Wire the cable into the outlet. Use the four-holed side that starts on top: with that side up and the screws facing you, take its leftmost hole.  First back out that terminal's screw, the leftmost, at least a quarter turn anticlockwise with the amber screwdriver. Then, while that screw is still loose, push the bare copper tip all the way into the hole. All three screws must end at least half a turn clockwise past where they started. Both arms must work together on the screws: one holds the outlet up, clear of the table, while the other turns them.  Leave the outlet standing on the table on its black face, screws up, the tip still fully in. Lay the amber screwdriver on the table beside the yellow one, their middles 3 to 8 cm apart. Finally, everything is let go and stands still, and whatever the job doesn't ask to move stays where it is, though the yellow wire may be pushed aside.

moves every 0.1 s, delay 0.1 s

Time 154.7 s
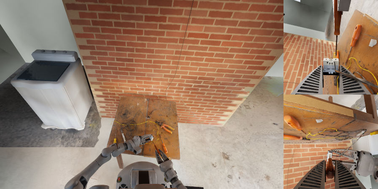C545 R537784373463522590407493464023e587739216 L525788404583529547485594470039e400738303

L500500499
L500500499
hold
L501500499
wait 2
L501500499
L501500499
L500500499
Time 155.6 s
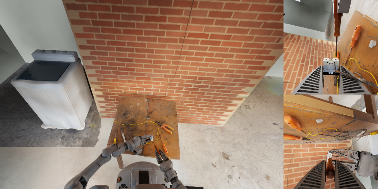C545 R537784373463522590407493464023e587739216 L526787403583529547485594470039e399738303

L500499498
L501499498
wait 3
L500500500
L500501501
L500501502
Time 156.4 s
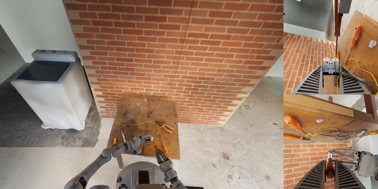C545 R537784373463522590407493464023e587739216 L525788403583529547485594469039e399738303

L500499502
L500499502
L501499501
hold
